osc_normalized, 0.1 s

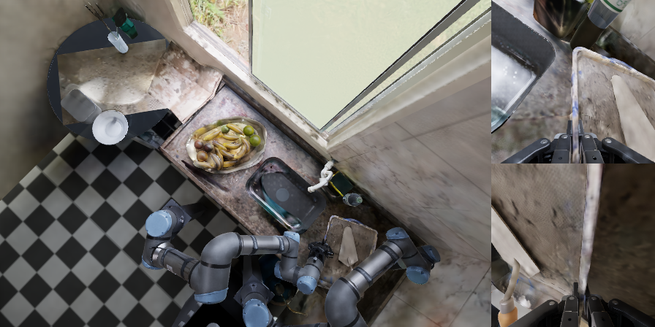R 530 -642 79, -64 13 -76, 36 -82 -44, 9. L 473 -388 81, 68 -8 -72, 36 -83 44, 9. Camera 381 89 1382, 10 9 -99, 66 -75 0

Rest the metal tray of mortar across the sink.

[-0.024, 0.028, 0.009, 0.000, -0.001, -0.029, 1.00, 0.003, 0.031, 0.008, -0.001, -0.001, -0.030, 1.00]
